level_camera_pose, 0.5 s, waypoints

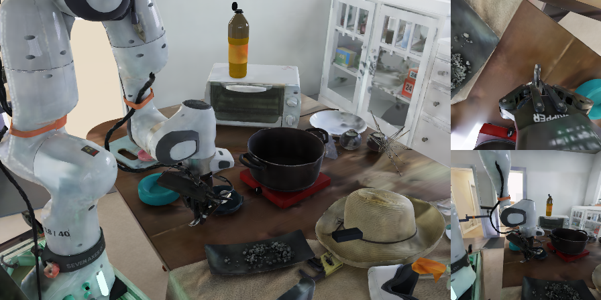R -69 738 892, -1 100 -2, -86 0 51, 15. Camera 763, 0 50 86, 100 0 0
R483684473499600498414500551015

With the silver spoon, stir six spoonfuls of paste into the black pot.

R483684473499600499414500551006
